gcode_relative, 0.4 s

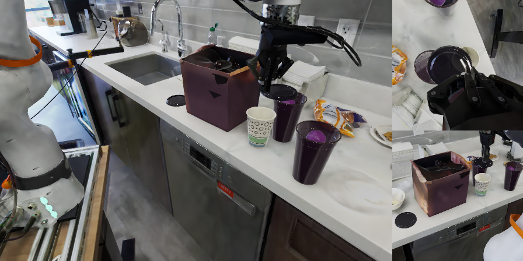R 623 40 195, -5 0 -100, -100 4 5, 9. Camera 300 -537 478, 16 82 -55, 97 -22 -4

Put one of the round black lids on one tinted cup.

G91 G1 X-0.5 Y0.6 Z0.9 A-0.2 B0.0 C-0.1 S0.0
